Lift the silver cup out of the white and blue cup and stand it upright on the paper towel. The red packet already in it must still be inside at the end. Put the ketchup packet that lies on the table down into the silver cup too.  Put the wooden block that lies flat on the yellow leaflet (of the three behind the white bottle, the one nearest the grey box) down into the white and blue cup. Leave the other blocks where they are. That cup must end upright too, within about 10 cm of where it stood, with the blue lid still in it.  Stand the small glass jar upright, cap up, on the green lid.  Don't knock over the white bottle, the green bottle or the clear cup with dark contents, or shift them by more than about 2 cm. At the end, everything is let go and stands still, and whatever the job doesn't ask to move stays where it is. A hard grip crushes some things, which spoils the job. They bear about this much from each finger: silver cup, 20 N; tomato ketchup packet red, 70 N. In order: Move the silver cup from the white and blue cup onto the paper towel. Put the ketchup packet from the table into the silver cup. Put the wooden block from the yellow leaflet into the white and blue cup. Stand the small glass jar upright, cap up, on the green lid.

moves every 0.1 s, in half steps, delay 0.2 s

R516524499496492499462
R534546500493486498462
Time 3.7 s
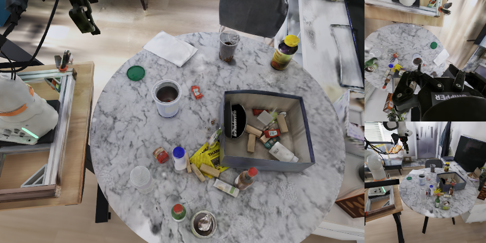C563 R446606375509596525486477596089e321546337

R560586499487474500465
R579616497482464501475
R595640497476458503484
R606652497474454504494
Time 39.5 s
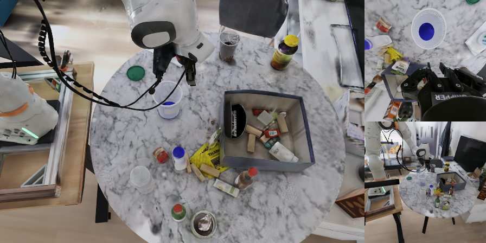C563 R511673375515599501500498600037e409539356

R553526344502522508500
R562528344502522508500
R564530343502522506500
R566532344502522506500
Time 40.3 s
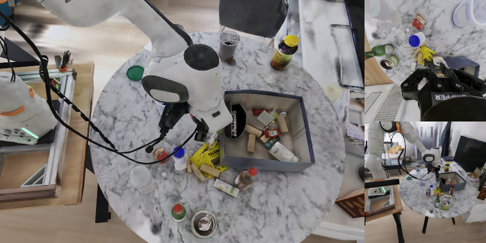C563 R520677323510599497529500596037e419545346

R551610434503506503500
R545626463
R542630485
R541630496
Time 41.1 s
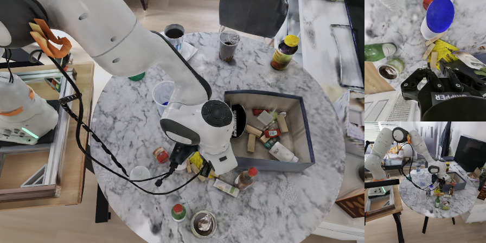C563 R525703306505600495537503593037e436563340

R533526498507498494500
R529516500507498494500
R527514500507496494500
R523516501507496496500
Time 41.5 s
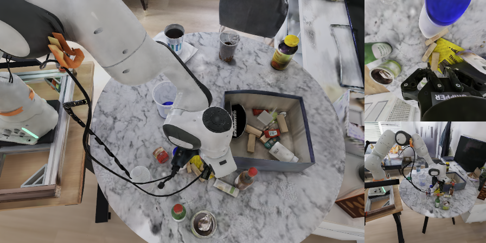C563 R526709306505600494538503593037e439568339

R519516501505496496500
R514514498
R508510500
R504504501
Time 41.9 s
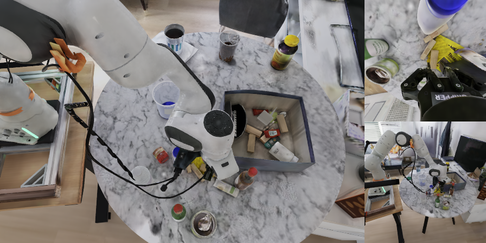C563 R528710306507600497536500593037e440569338

hold
R499496502
R498496501
R496496501
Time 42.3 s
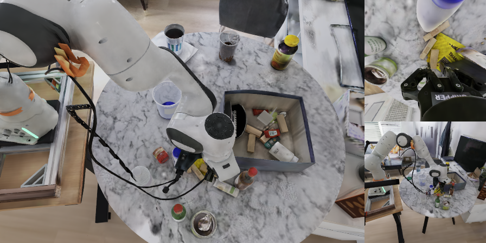C563 R529711306508600498536500593037e441571338

R496496501
R496496501
R496496501
R496496501
R496496501
R496496501
R496496501
R496496501
R496496501
R496498501
R496498501
R494500500
R496500499
hold
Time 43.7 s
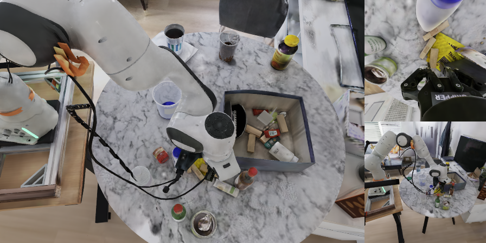C563 R529711306508600498536499593037e441570338

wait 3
R501508498498504501500
R504516499498506501500
R502524499498508501500
R502530499498508501500
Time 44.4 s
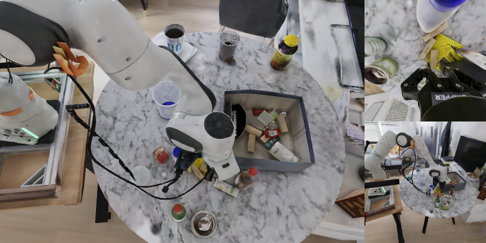C563 R529711306507600498536500593037e441570338

R504528499498506501500
R505526496
R507520496
R509516495
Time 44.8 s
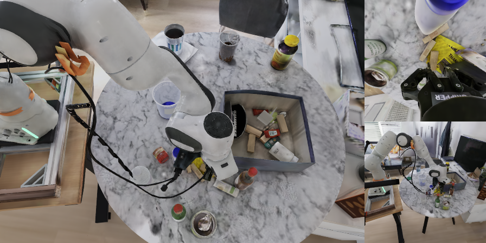C563 R528712307507600497537500593037e441570338

R509514495
R510514497
R510514497
R510512497
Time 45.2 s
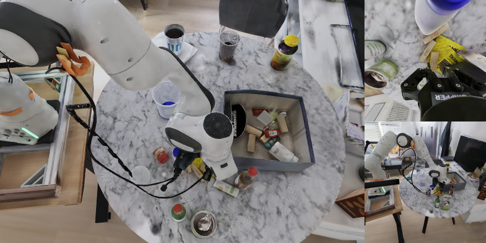C563 R528713307507600497538500593037e441571338

R510508497
R510504497
R506500498
hold
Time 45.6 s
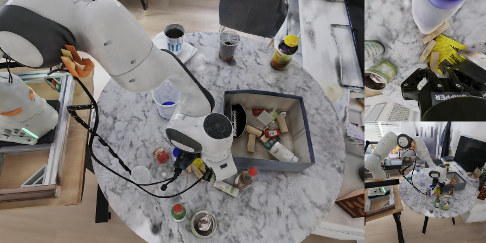C563 R528715306507600496539501592037e442572339

hold
hold
hold
hold
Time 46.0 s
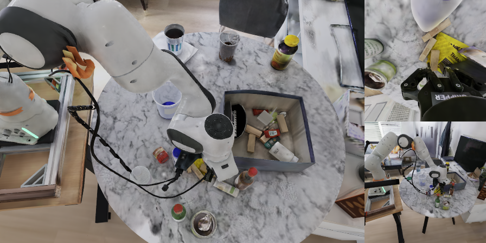C563 R529715306507600496539501592037e442573338

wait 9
R500508500
R504516499
R502524499
R502528499
R504524499
R510516499
R514510498
R516506497
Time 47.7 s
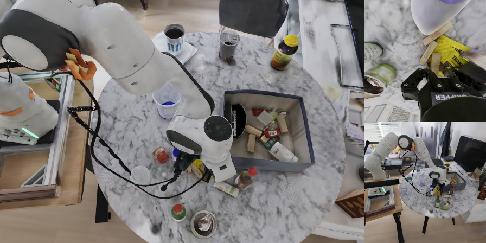C563 R527718306505600496539501592037e443574338

R514506498
R514506498
R512506498
R510506499
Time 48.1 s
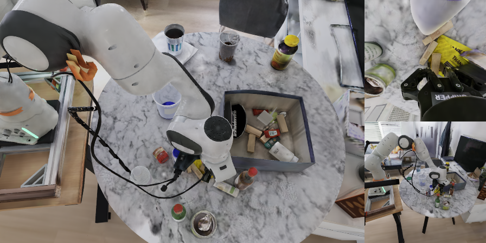C563 R528718306505600496539501592037e443575338

R506504500
R504502501
hold
hold
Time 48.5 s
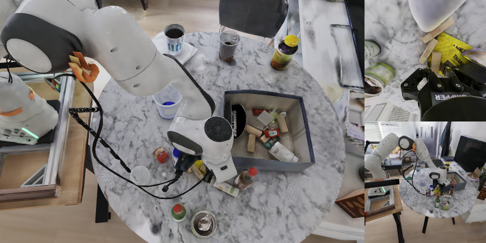C563 R529719306507600496539501592037e444576338

hold
hold
hold
hold
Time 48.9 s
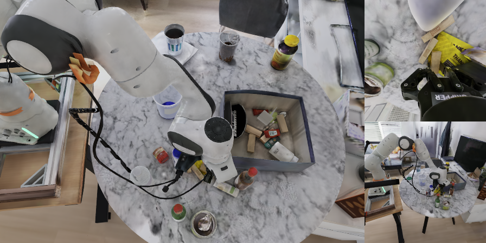C563 R529719306507600496539501592037e444576338

R498498501500500500464
R498498501500500500464
R498498501500500500467
R498498501500500500476
R498498501500500500476
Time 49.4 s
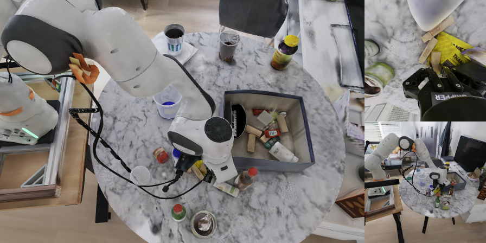C563 R529719306507600496539501592025e444576338

R498498501500500500476
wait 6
R496476501
R496452501
R493424504
R487404506500498500490
R478388511
R469380516499494504490
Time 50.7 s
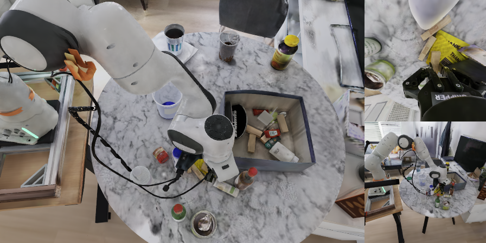C563 R531714306509600496539500592025e442573338

R452376529500490506490
R441374539498488509490
R421376557497482509490
R407380572497476509490
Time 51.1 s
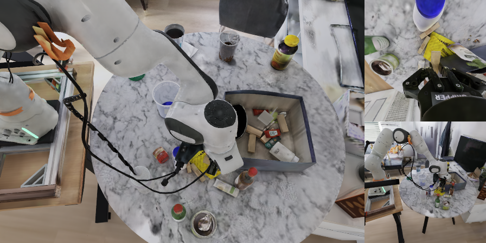C563 R531697309511599498537498593025e435562340

R388392594496468507490
R376404608496464507490
R363420621496460507490
R357432629496458507490
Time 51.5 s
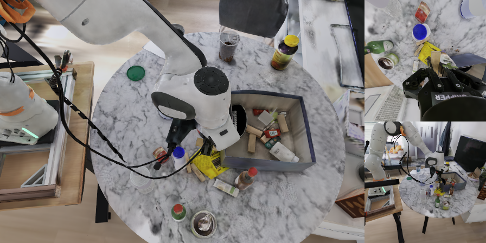C563 R523681321510599499526498597025e423548344

R354444634495456506490
R354452634495454504490
R356462633497452503490
R360468632496452501490
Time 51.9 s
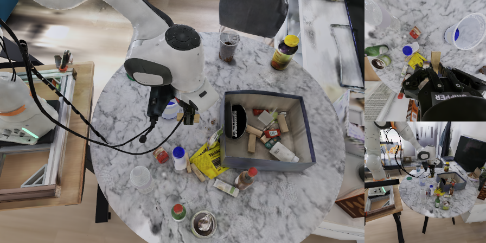C563 R506672342508600501505499600025e406537348

R366478630496454499490
R370486629495454497490
R373498626497454497490
R378508622497454497490
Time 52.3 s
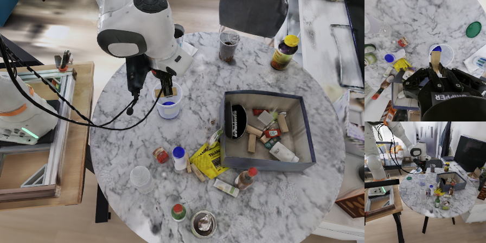C563 R487669364506600503481498598025e392532350

R388528613496458495490
R398544606496460495490
R416570588497466497490
R430590573498472499490
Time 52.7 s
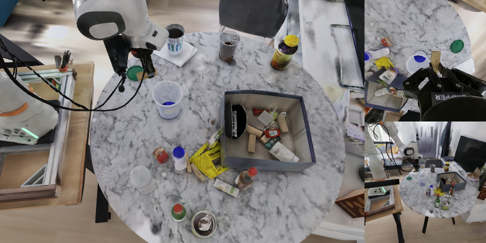C563 R469671385506600504459499591025e383530352

R453610552498482499490
R470626538498486501490
R484634524498494501490
R491636517
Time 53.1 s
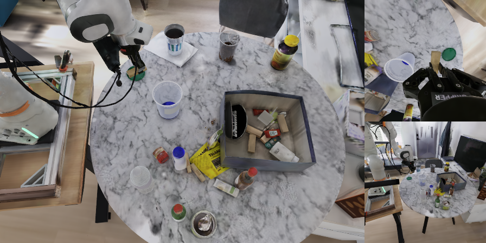C563 R459682396508600505446500584025e388531357

R500636513
R507634510
R512626511
R514620511
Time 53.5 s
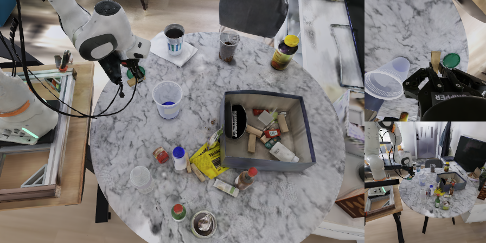C563 R455700398508600506444500583025e405539365

R511596509
R511576509
R511548507
R511528507
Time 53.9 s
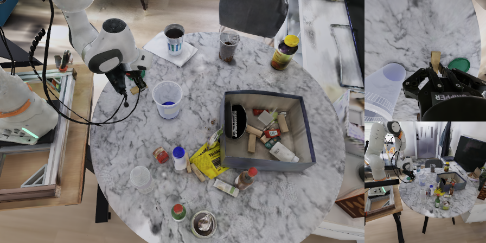C563 R455714398507600505444500583025e418549373

R510514505498500501532
R508508506498500501532
R506506505498500501532
R503508503498502501522
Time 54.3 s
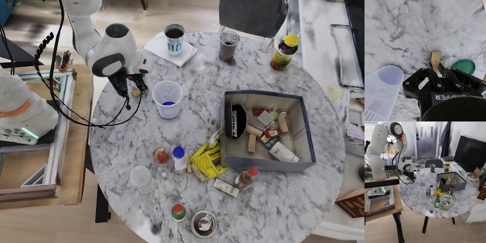C563 R456718398507600505444500583030e421553375

R500508500498502501513
R498506501
hold
hold
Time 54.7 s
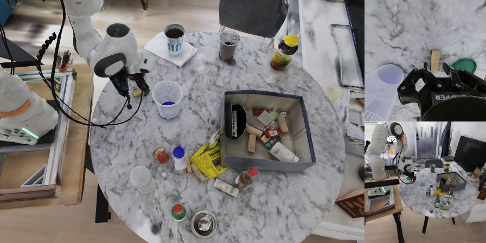C563 R457719399507600505444500583057e421553376

hold
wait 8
R500496500496500507500
R502494499490500516500
R505488503484500524500
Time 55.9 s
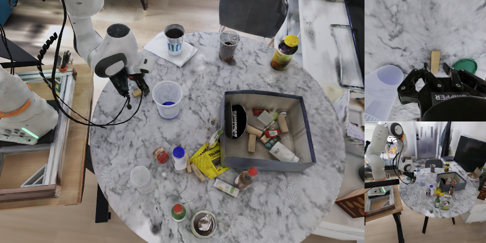C563 R457720399507600504445500583057e421554377

R507482508481500529500
R507480510479500534500
R505480511478500538500
R506486513479500540500
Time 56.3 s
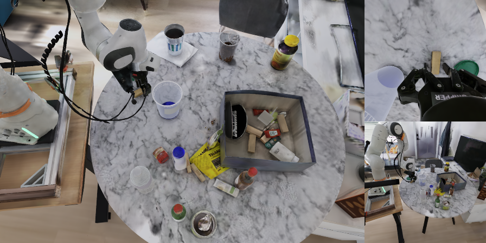C563 R456720398496600496444502583057e421553375

R505492515479500542500
R502502520480502544500
R499512523480502546500
R498520528481502548500
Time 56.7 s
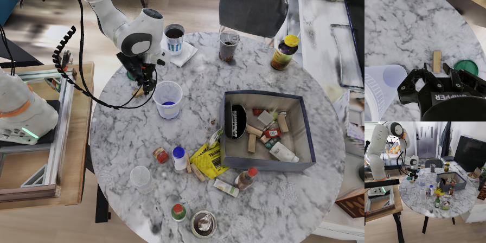C563 R458715396476595478444505583057e422553374

R498524530481502549500
R500526534481502549500
R498528536482502551500
R498530540484502551500
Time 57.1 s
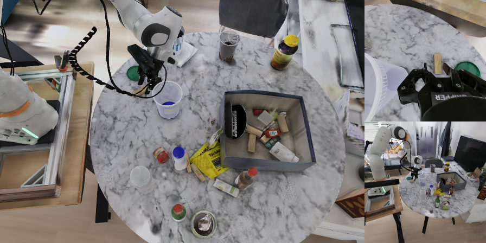C563 R458713395457583465444506582057e428561378

R498532542483502549500
R498536542488504543500
R498540540491504540500
R497538539498504530500
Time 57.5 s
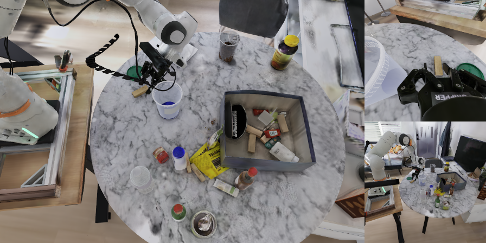C563 R459712395443568454443507582057e434573382

R496534537504504520500
R496526535508504514500
R493518533512504511500
R491514532511504509500
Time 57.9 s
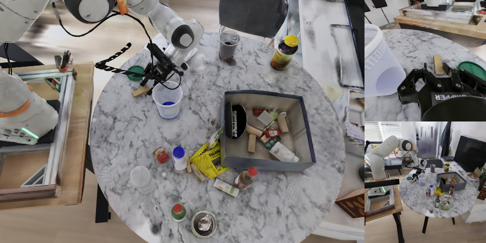C563 R459715396435556449442507582057e438587386

R488512531511504509500
R490512524509502508500
R492512515506502505500
R496508507
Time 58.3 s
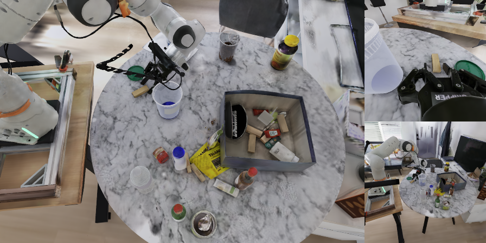C563 R459716399432555451443503582057e439590386

R499504502
hold
hold
hold
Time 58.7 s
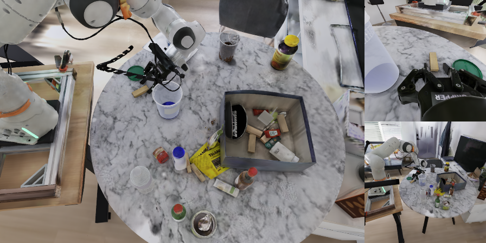C563 R458718400431555453444500583057e439592387

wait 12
R498498501500500500460
R498498501500500500460
R498498499500500500460
R498498499500500500460
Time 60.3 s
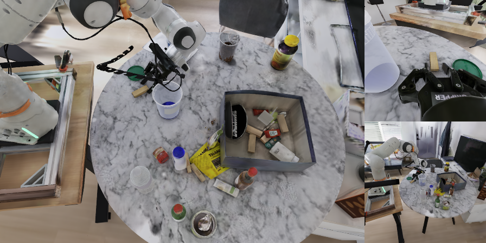C563 R459718400431555453444500583049e439592387

R498498499500500500467
R498500499500500500476
R498500499500500500476
R500500500500500500476
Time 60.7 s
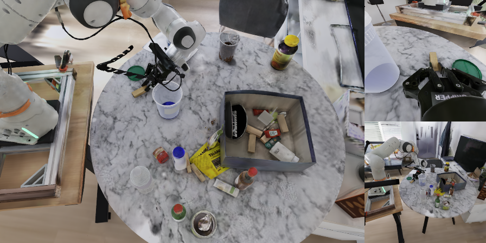C563 R459718400431555453444500583025e439592387

hold
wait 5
R503472497501500498490
R507444494505500494490
R516400483510500484490
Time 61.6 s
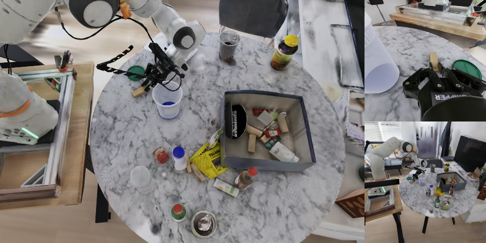C563 R458717400431555453444500583025e439590386

R525364474516500476490
R532336461522498468490
R534320448526496463490
R537318435530496455490
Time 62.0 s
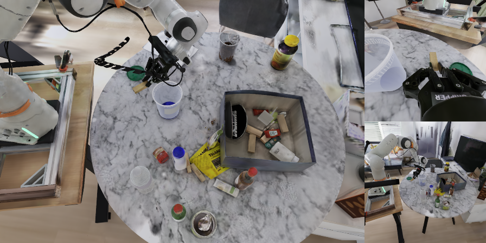C563 R462705399434561456445501584025e436578382

R536320426533494450490
R540342419534494446490
R543364414535492443490
R545408413537492443490
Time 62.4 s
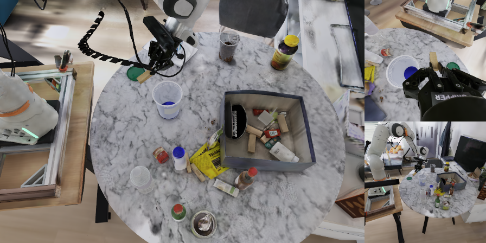C563 R471678393449580468447500585025e421552370

R546444415537492441490
R547482421537492443490
R545508428538494445490
R533532448529494458490
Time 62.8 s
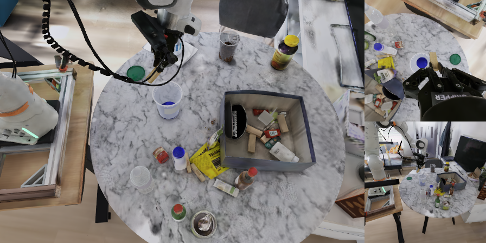C563 R481663382475596484446500584025e402536358

R521548465522494468490
R510538484513494481490
R508522498507494489490
R509506503505494494490
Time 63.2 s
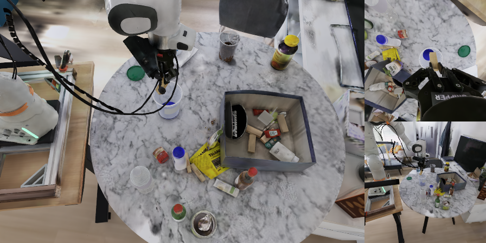C563 R485667373496600497446501584025e394532353

R512500505503494497490
R511498503503494497490
R511498503503494497490
R511498503
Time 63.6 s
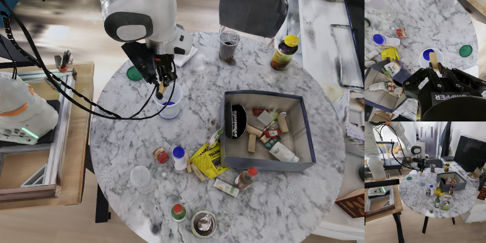C563 R485669372498600498446501584025e394532353

R507500502
R504500501
hold
hold
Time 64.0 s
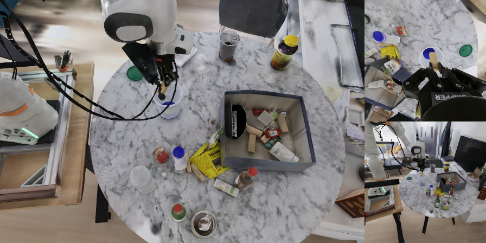C563 R486669373500600499444500583025e394532352

hold
R502526501
R502550501
R502578499
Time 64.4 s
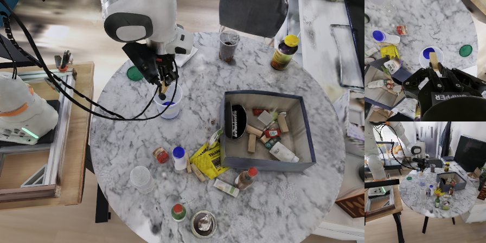C563 R486669373500600500443500582025e395533353

R500600500
R498610499
R498612501
R500604500
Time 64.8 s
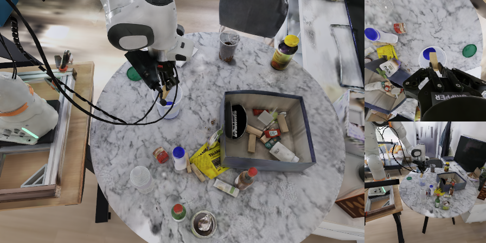C563 R487678373500600500444501583025e400535354

R501594502
R503576503
R506560505
R506538507
